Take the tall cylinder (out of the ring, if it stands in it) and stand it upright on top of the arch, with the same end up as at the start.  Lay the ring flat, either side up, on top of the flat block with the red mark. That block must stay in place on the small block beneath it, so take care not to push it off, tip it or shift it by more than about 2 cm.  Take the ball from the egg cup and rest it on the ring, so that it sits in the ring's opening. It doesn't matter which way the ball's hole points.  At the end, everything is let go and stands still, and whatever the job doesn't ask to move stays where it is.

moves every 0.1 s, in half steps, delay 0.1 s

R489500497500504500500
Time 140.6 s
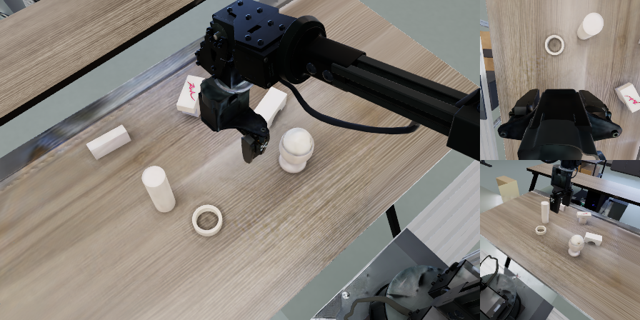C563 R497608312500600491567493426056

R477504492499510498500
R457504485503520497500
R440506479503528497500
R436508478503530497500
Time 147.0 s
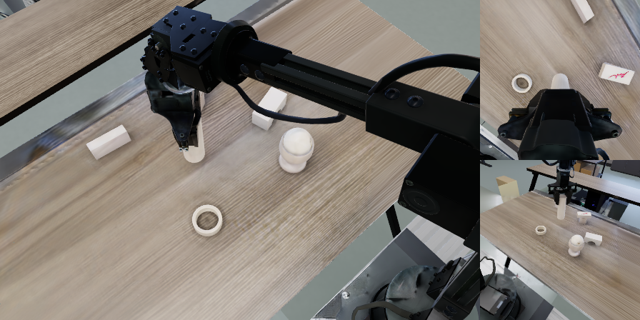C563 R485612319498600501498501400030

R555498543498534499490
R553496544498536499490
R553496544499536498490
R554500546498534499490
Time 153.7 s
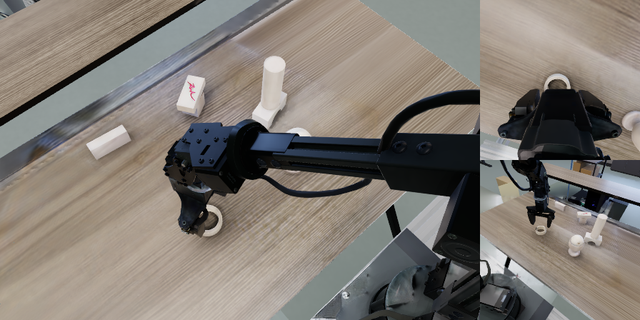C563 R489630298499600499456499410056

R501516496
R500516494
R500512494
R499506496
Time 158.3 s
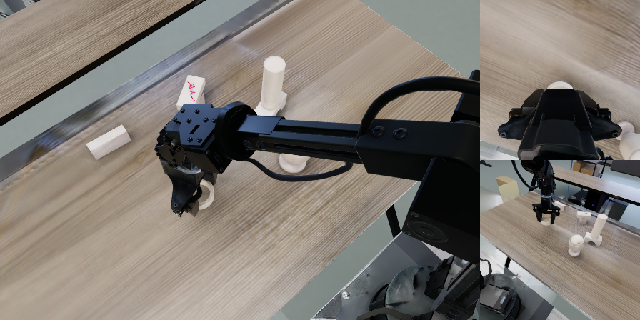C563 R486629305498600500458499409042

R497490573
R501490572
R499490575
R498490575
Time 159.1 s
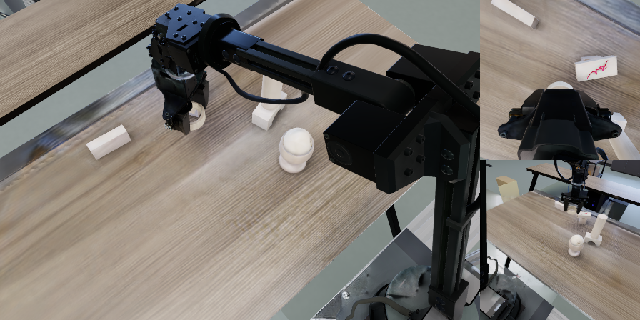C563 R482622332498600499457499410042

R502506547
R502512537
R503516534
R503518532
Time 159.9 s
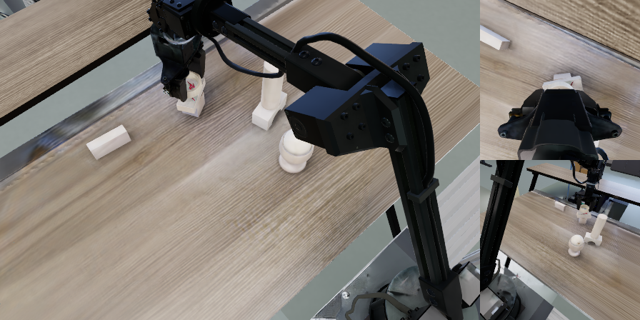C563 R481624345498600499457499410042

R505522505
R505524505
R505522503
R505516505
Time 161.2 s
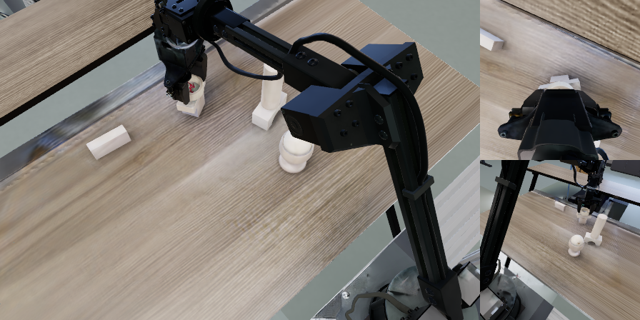C563 R481627346499600499457499410042

hold
R500502500
R498502501
R498502501499500498515
R498502501500500500515
R499500498500500500513
R498498499
R496496501
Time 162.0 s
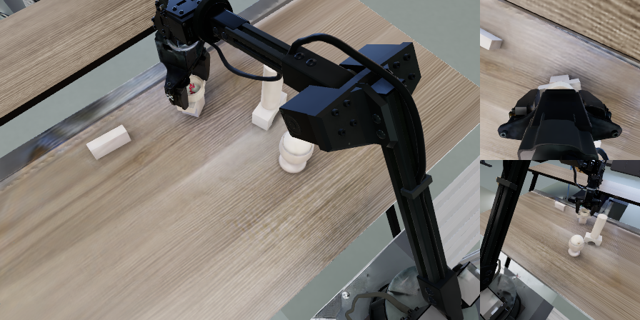C563 R481628346499600498457498410055

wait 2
R500484500
R500468500
R503450495
R505430495
R514424492
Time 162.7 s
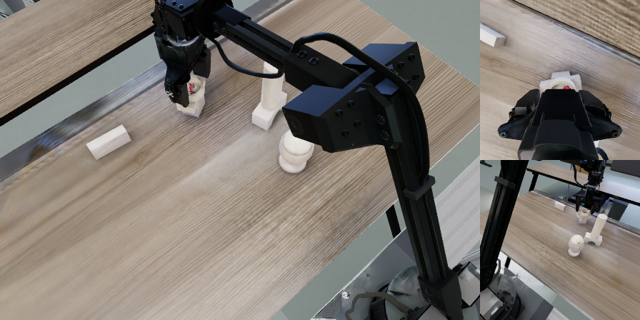C563 R482624345500600497457498410055

R523428485
R537436477
R547446473
R557464466
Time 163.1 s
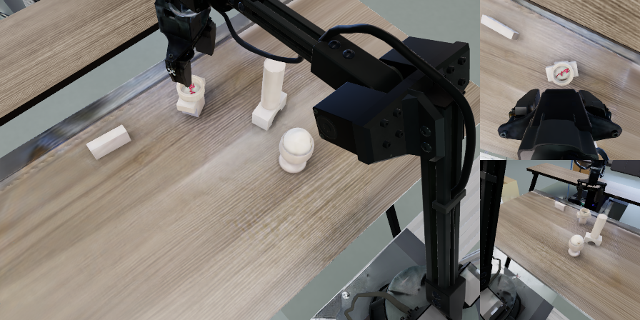C563 R486610343498600500457499410055

R560472461
R562480461
R562484462
R562492462
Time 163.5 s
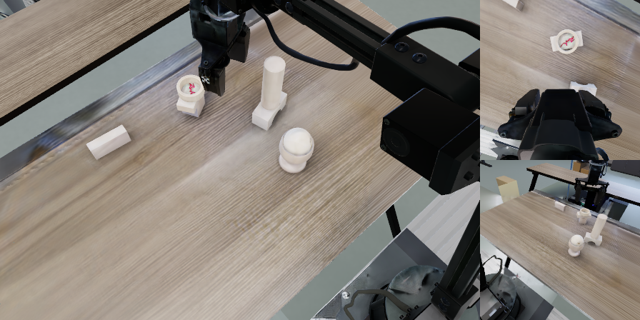C563 R497606335500600498457498410055

R562496462
R562502461
R560504463
R559514465
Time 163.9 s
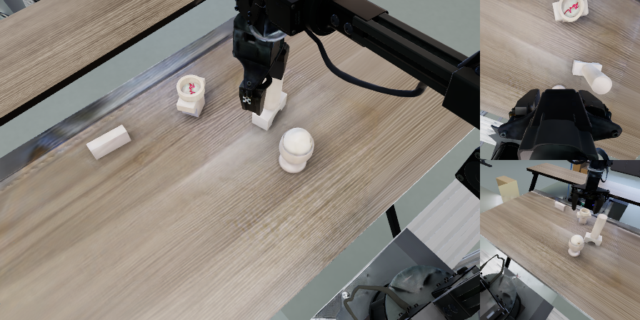C563 R509606328500600498457498410055

R554518469
R537514477
R523518485
R516524491
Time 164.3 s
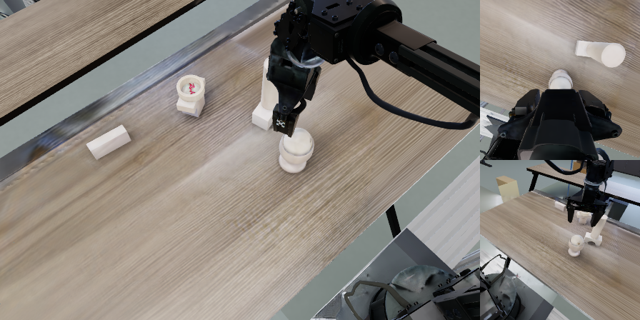C563 R518609323499600498457498410055

R516528490
R512524492
R509516494
R507512496
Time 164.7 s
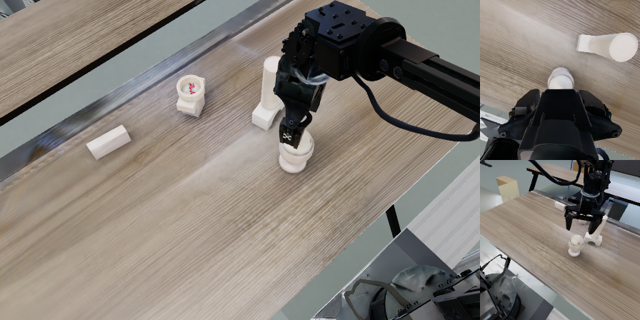C563 R520614321499600498457498410055

R503514497
R502516499
R504516499
R503516497
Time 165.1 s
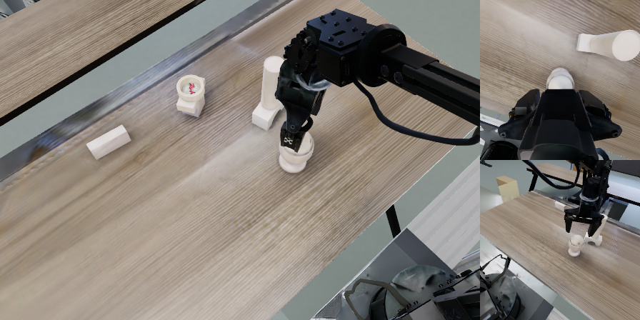C563 R520616321499600500457499410055

R503512497
R501508498
R501504498
R502504499
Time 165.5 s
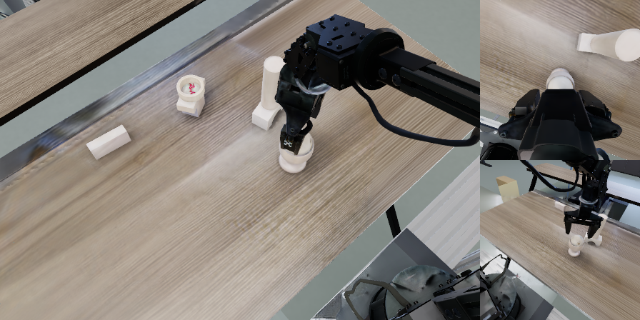C563 R520617321499600500457499410055

R502504499
hold
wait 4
R502514499
R502528499
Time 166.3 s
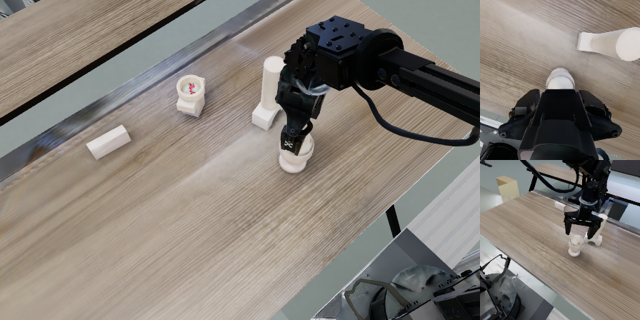C563 R520618321499600499457499410055

R502532499
R502530499
R500520500
R500510500
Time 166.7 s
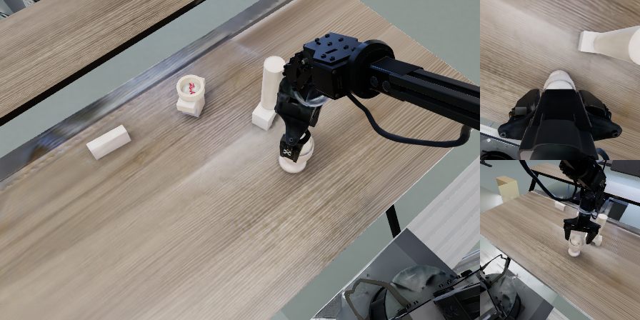C563 R521624321499600499457499410055

hold
R500502500
R500502500500500500460
R500500500500500500460
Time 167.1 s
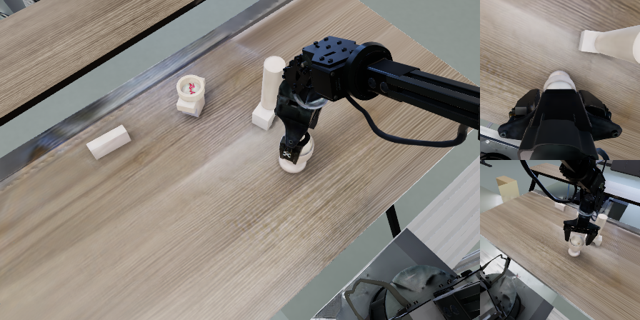C563 R521625321499600499457499410048

R500500500500500500460
R500500500500500500461
R500500500500500500461
R500500500501500502461
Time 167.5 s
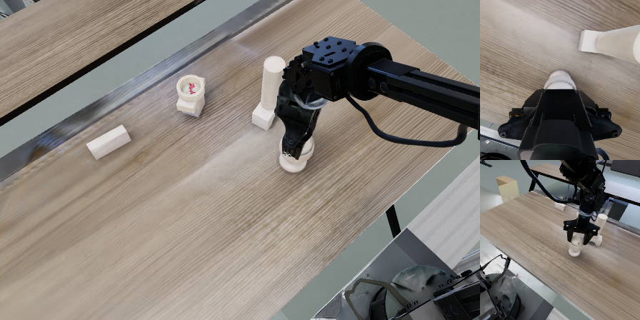C563 R521625321499600499457499410040

R499496502
R497486505502500501490
R499478504
R499468502
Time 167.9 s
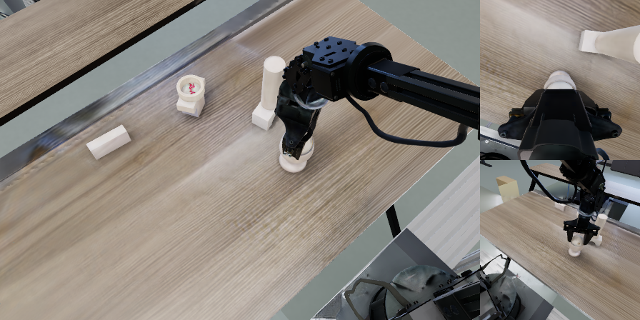C563 R521625321499600499457499410040

R500460500
R497452505
R497466505
R497482505
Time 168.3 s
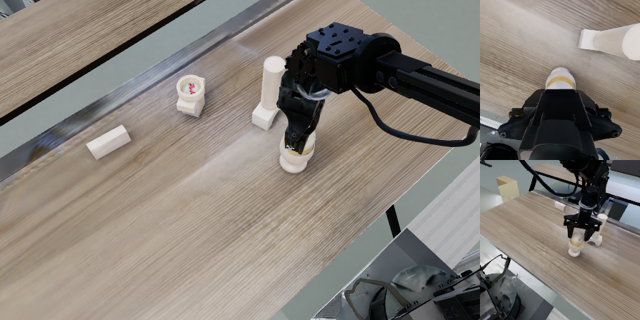C563 R521620321500600498457498410040

R499490502
R501490502
R499492502
R499492502
R500494500
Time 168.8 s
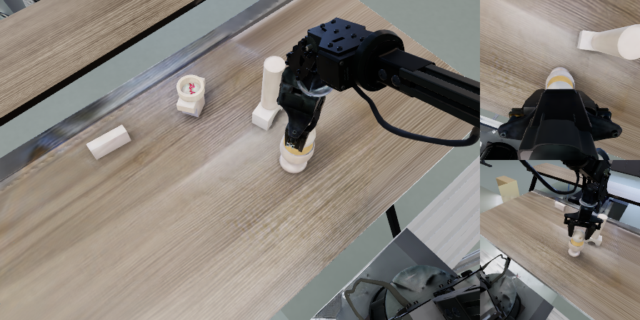C563 R521619321499600499457499410040

R500496500
R501496502
hold
hold
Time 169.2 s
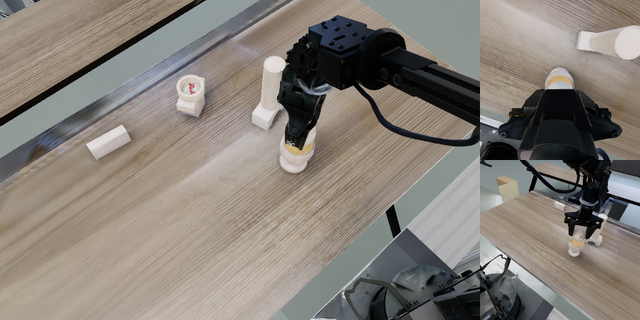C563 R521618321499600499457499410040

hold
R498486501
R497472503
R480460512
R466452520
R452462528
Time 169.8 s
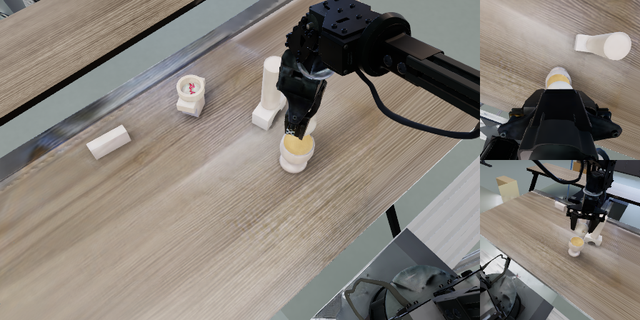C563 R520611323499600499457499410040

R442478530
R436494530
R434500532
R436508530
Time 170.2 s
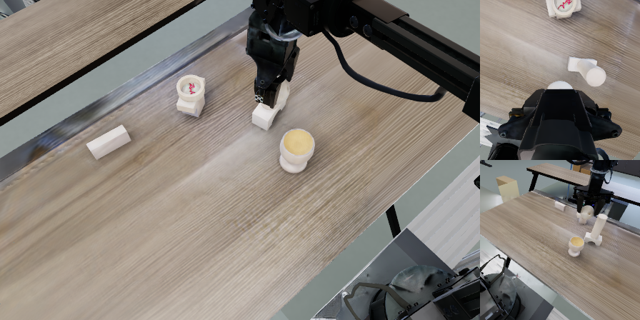C563 R510605330498600501456500410040

R434510530
R434514530
R434516530
R435522528
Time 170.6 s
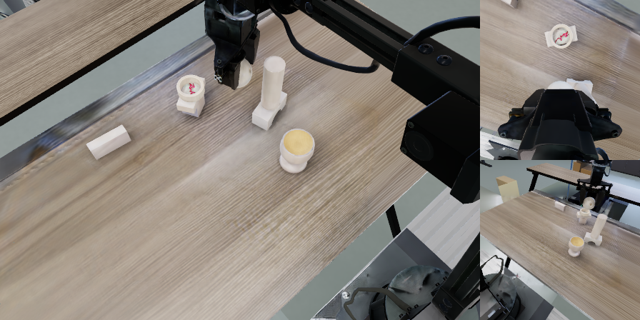C563 R498605337498600501456500410040

R437526529497498497490
R439536527
R446540523
R464532512
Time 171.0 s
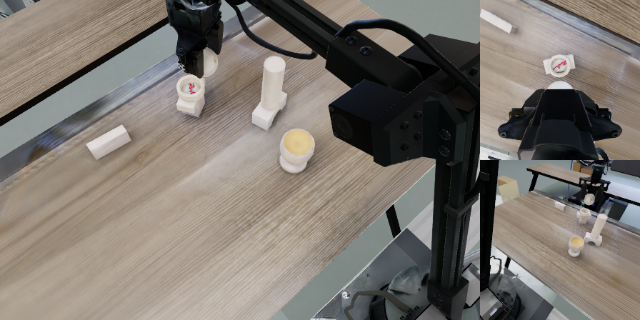C563 R487609344498600500457499410040

R478536504
R484536502
R484536502
R484534502
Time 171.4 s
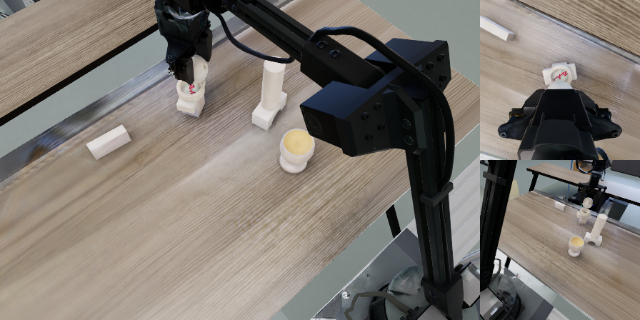C563 R484615345500600498457498410040

R486526504
R487522499
R489520499
R491522498
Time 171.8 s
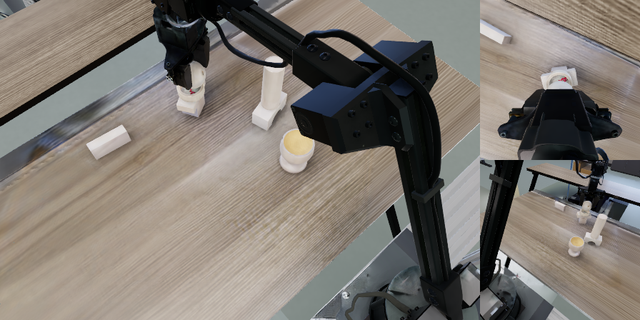C563 R482618346500600498457498410040

R495526497
R495524497
R495518495
R495514495
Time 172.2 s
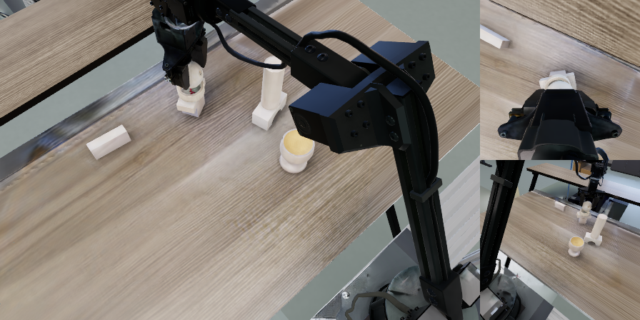C563 R482619347498600500457499410040

R497512495
R495512495
R495512495
R495512495
R497510495
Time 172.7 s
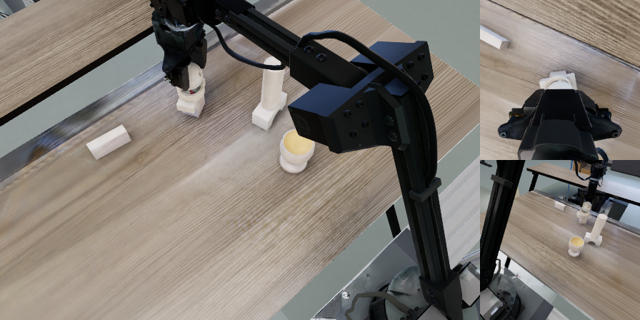C563 R481620347498600499457499410040

R497504497
hold
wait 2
R509498504
R519494507
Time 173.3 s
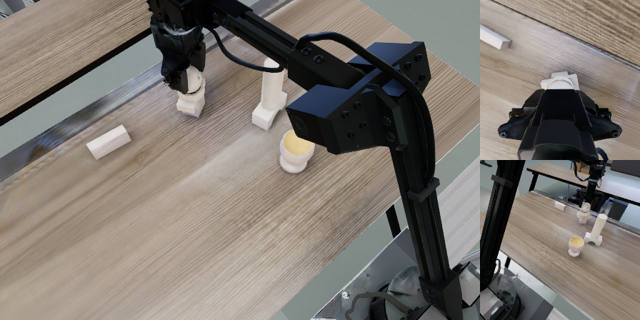C563 R481621346499600499457499410040

R514496505498500501514
R507496504498500501514
R504496501500500500513
R502496501
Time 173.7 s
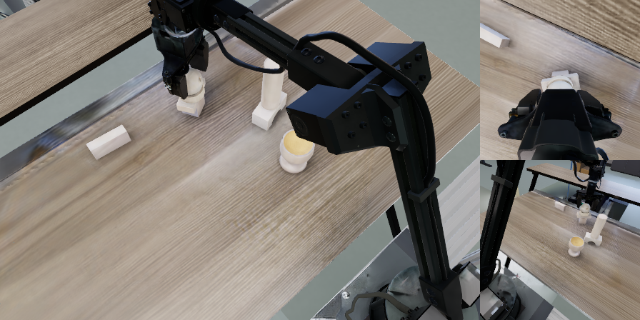C563 R481621346499600498457498410052

R504496501
R502496501
R502496501
R502486501
R502478499
R501462502
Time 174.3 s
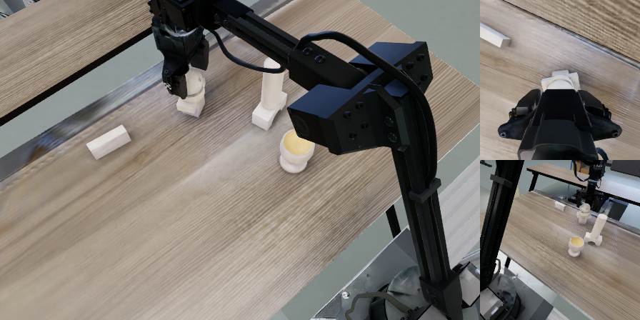C563 R481621346499600499457499410053

R502448499
R499444504
R501448504
R501470504
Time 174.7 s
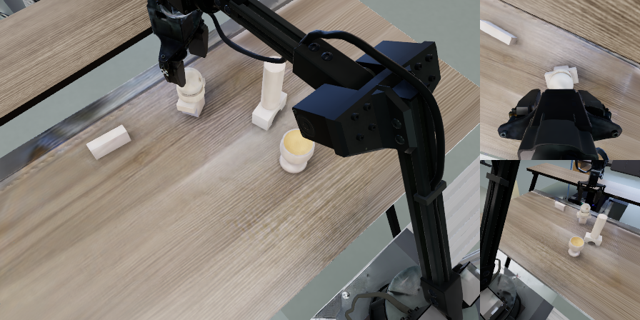C563 R482612345500600498457498410053

R501488502
R501496502
R502496501
hold
R501496502
hold
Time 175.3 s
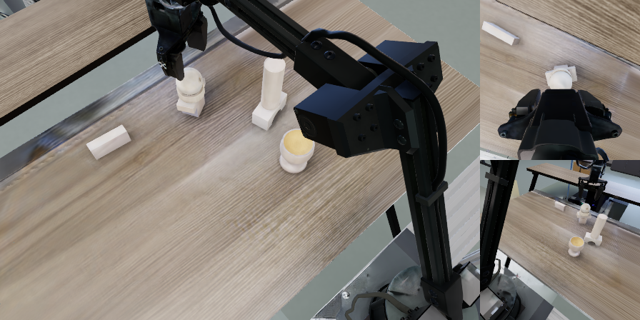C563 R482610345499600498457498410053

hold
hold
hold
hold
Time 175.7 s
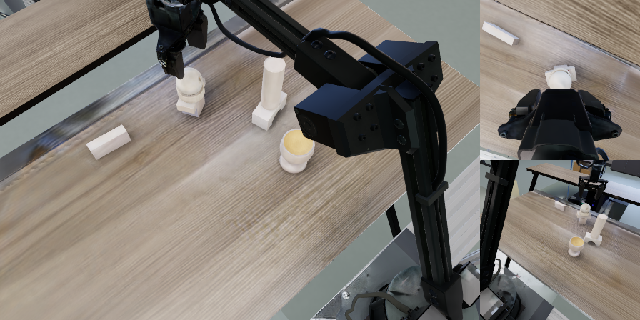C563 R482609345499600499457498410053

hold
hold
hold
hold
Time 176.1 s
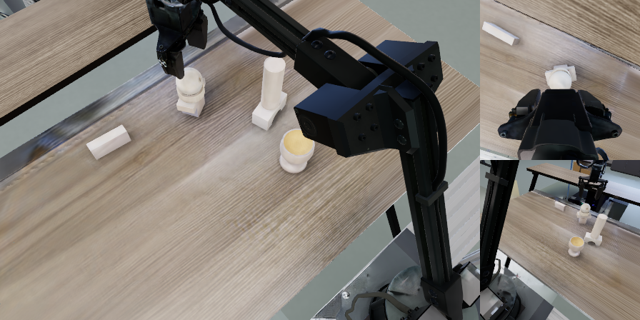C563 R482609345499600499457498410053

hold
hold
hold
hold
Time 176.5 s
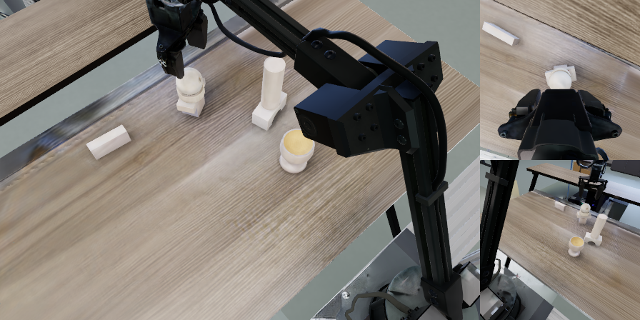C563 R482609346499600499457498410053

hold
hold
hold
hold
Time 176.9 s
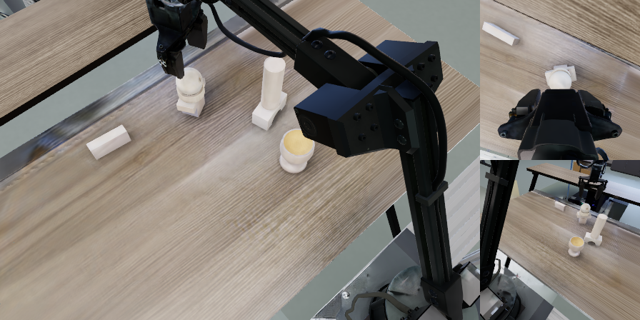C563 R482609345499600499457498410053

done
